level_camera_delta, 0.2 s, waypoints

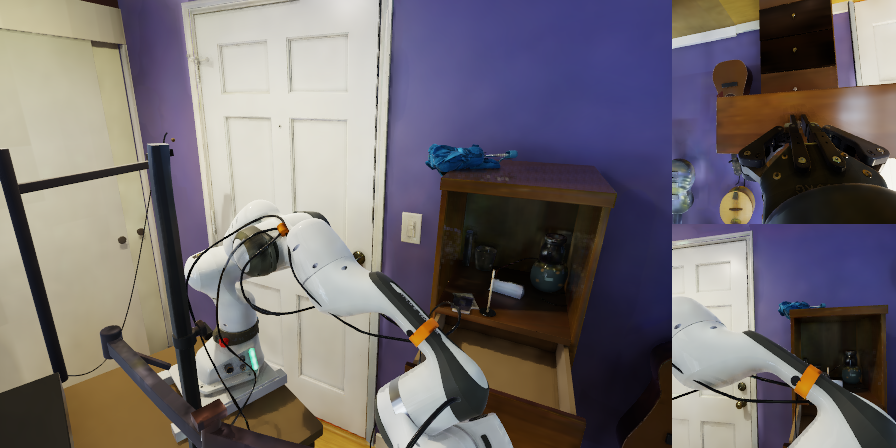R 303 637 603, 54 44 72, -79 -3 61, 14. Camera 184, 0 31 95, 100 0 0

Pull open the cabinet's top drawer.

R495500489501496496486
